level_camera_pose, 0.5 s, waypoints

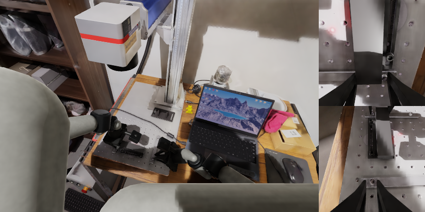R 1 640 304, -81 55 22, 25 -2 97, 14. L -176 646 371, -3 100 -2, -23 -3 -97, 40. Base. Camera 692, 1 73 69, 100 -2 0
R500660326419555522525498597014 L456662343497600498477497403040 B500500500

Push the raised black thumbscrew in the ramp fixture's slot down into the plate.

R499658326418553522525499597014 L458653343498600498480498402040
